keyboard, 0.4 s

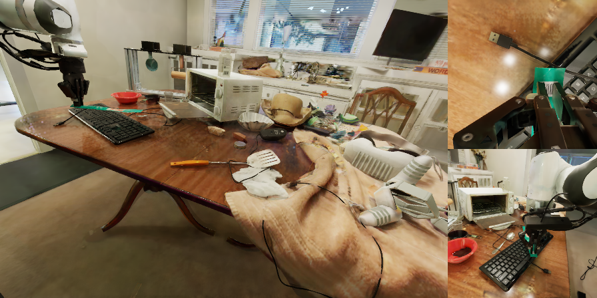R -536 224 718, -6 100 -3, -3 3 100, 12. Camera 294, 4 45 89, 100 -9 0

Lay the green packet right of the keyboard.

> d100 s65 q17 x12
